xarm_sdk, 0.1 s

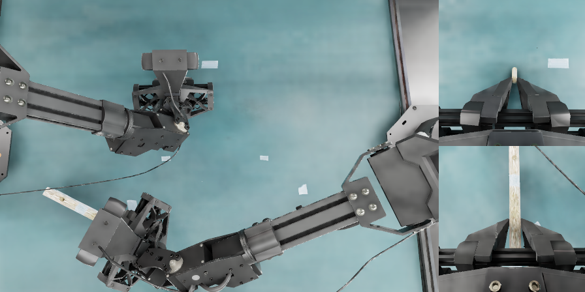R -137 160 69, 31 62 -72, 89 -45 0, 15. L 159 61 18, 75 4 -66, 4 -100 -1, 6. Camera -147 12 769, 21 -5 -98, -1 -100 5
right.set_servo_cartesian([-137.3, 160.1, 69.3, -179.7, -44.1, 62.8])
right.set_gripper_position(193)
left.set_servo_cartesian([159.1, 60.7, 18.1, -178.8, -48.6, 1.1])
left.set_gripper_position(76)

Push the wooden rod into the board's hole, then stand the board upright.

right.set_servo_cartesian([-137.1, 160.2, 69.5, -179.8, -44.2, 62.9])
right.set_gripper_position(28)
left.set_servo_cartesian([160.5, 58.0, 30.6, -180.1, -49.1, 1.9])
left.set_gripper_position(0)
